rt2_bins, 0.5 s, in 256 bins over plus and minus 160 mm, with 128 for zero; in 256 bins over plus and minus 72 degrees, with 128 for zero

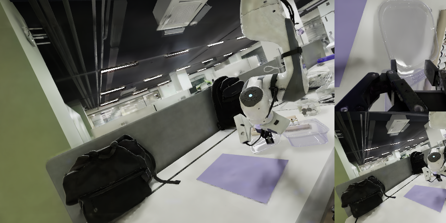R 433 -73 86, 33 -58 -75, 38 -65 66, 41. Camera 53 587 430, 88 -47 -6, -45 -80 -39

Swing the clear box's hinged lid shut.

0 125 129 121 123 125 129 129
